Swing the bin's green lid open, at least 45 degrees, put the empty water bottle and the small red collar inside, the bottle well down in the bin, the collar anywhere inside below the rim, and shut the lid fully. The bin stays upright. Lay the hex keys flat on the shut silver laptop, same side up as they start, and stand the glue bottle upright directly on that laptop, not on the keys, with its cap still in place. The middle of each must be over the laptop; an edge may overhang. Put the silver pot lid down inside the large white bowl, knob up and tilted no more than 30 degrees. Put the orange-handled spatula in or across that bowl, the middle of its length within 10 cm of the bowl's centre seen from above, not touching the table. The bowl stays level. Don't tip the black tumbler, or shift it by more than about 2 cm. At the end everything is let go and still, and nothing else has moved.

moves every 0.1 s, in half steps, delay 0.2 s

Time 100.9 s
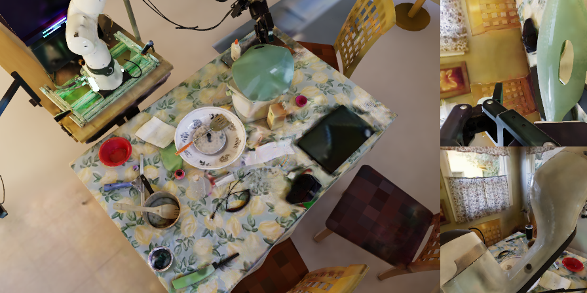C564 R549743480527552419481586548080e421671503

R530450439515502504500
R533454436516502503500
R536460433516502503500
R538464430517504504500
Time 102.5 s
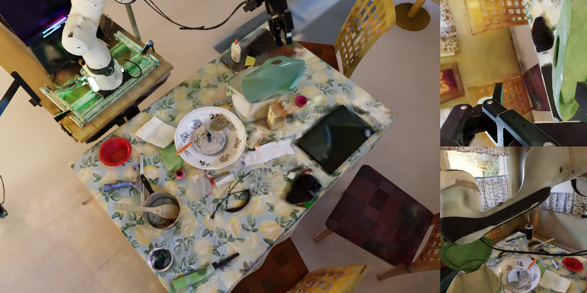C564 R558718455526564428477577560080e421671492

R489496525506506502500
R488498527506506502500
R488498527506508502500
R488500527506508502500
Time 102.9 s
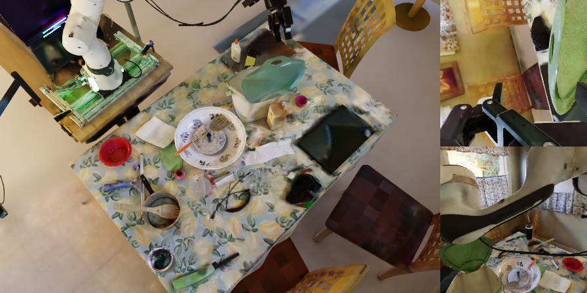C564 R557716458526564428476577560080e421670493

R487500525506508502500
R488500524507508501500
R490500518507508501500
R492502512507508501500
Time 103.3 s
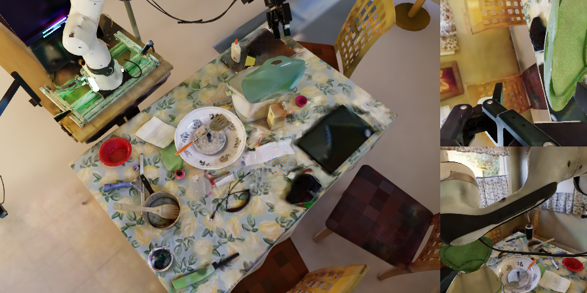C564 R556715461525564428476577560080e420670494

R492504509507508501500
R494506508507508501500
R494506508506508502500
R494506508506508502500
R499504507506506500500
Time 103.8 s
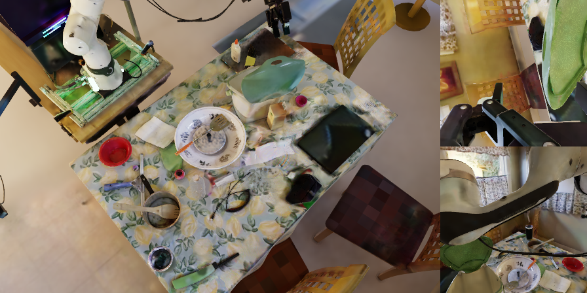C564 R555715463525565428476576560080e420669495

R503502505
R506504502
R507506498
R507506498
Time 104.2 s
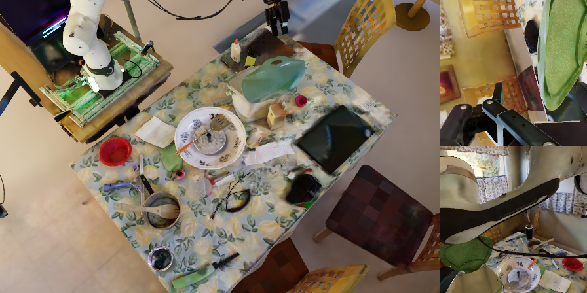C564 R554714464523567429477575562080e420669495

R507506498
R504502498
hold
hold
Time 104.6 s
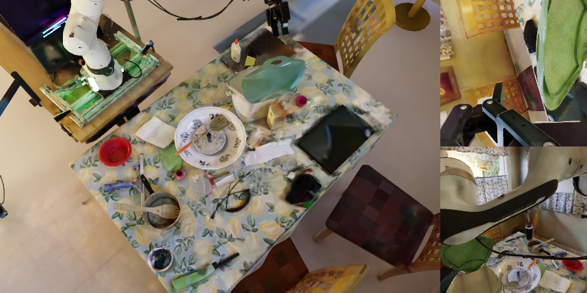C564 R555715464523567429478574563080e421670495

hold
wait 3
R477512491501508498500
R454526480504516495500
R435540471508524494500
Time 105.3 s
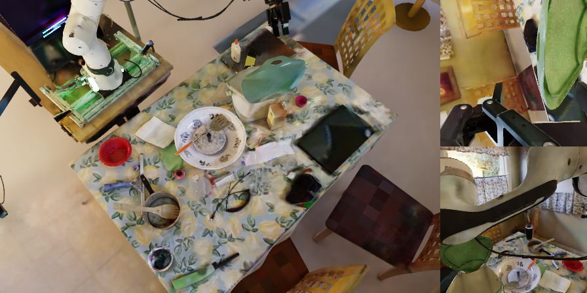C564 R555715463523567429478574563080e421670495

R418548467509526492500
R406546465511528491500
R399544467511528491500
R398544469511528491500
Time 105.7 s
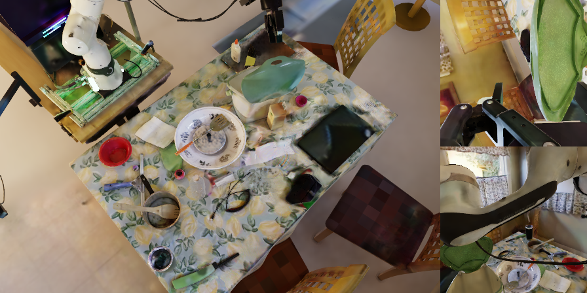C564 R550721459516569429488572568080e419669493

R399546467509528489500
R401548466510528488495
R403550463510528488495
R404552461512528486495
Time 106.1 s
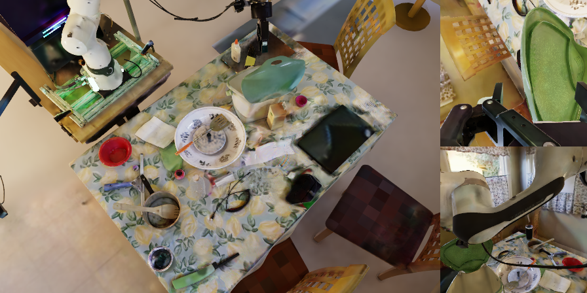C564 R538727455508572431502569572080e414664491

R404552461512526486500
R404552461512526486500
R406552462512528486500
R407554461512528486500
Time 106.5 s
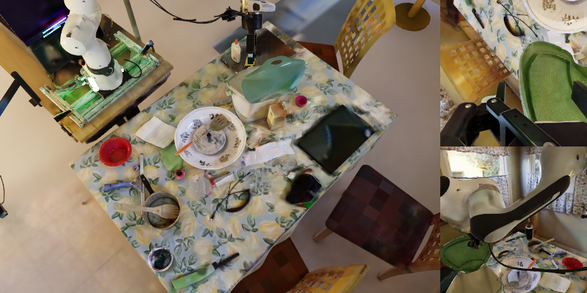C564 R527735449501575434517565574074e409661489

R409554462512528486500
R410556461511528483500
R410556461511528483500
R410556461511528483500
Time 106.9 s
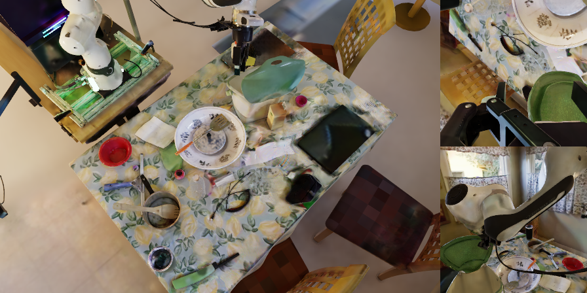C564 R517743443495578438532560573074e405658487

R413556460513528485500
R414556462513528485495
R416556460511530483495
R419558460510530485495
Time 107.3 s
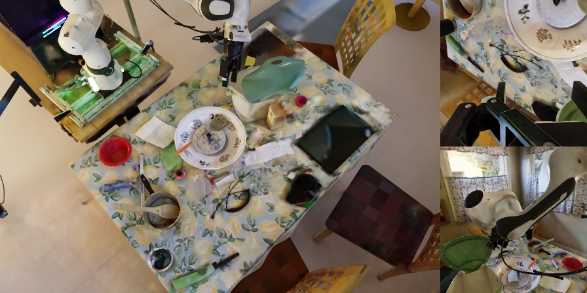C564 R507751436491581443546554570074e401656485

R420560458510530485500
R426560458511528483500
R428562458511528483500
R430562456511530483500
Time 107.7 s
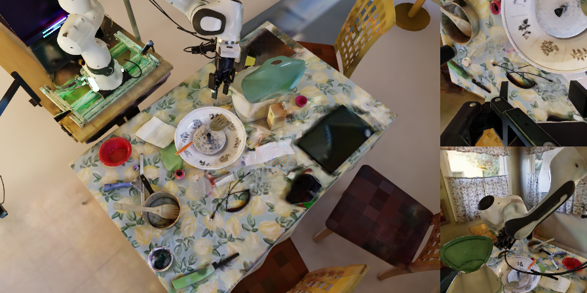C564 R498760429487584448560549564068e399655483

R432562456511530483500
R435562456511530483500
R438564456511532483500
R441568455511532483500
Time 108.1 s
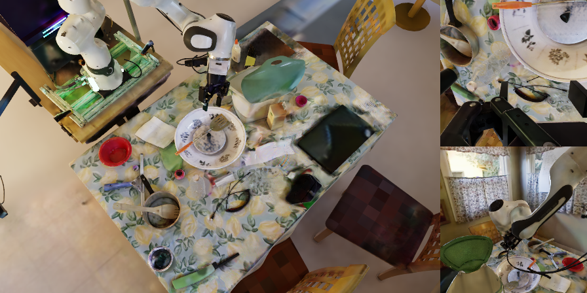C564 R491767422485587454570542557068e398655481

R442570454511534483500
R444572455511534483500
R444572455511536483500
R444570455514538483500
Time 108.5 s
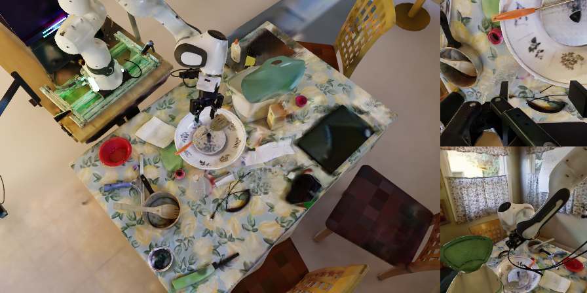C564 R483777413484591461583534545068e398656477

R444568455514538483500
R445568454513538482500
R445568454513540482500
R444568455513542482500
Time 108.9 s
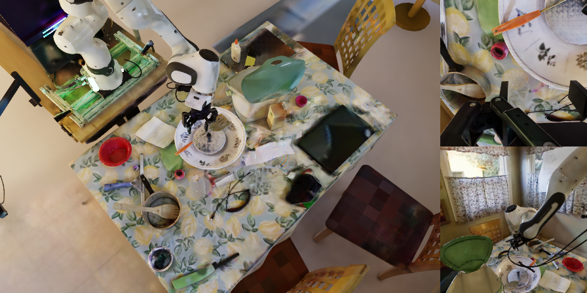C564 R476787405484594470592525531068e400658472

R444566455514542483500
R442566454514542483500
R443564452513542482500
R443564452511542483500
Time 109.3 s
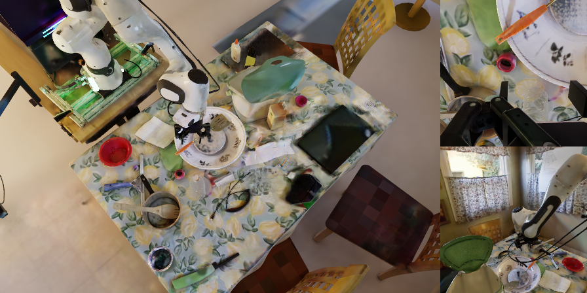C564 R469795398486597479597517515068e401661466

R445564451511542483500
R448560453513540485500
R455552457512536486500
R466542463509530486500
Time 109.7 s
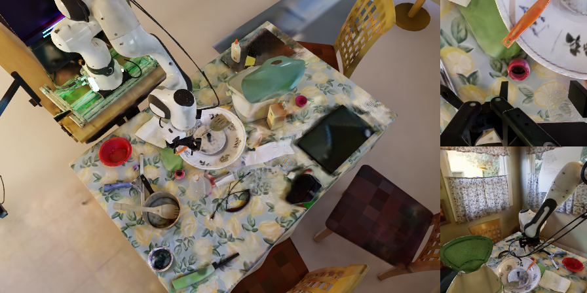C564 R460805390490599490599509491068e402665459

R481528473506518490500
R484522479505514491500
R487518481504512493500
R484518481504512493500
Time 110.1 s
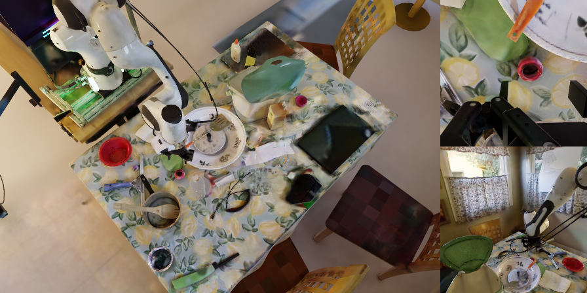C564 R455811385494600497597505476068e402668453

R484518481504512493500
R483518480502510494500
R484516481502508494500
R483516483502508494500
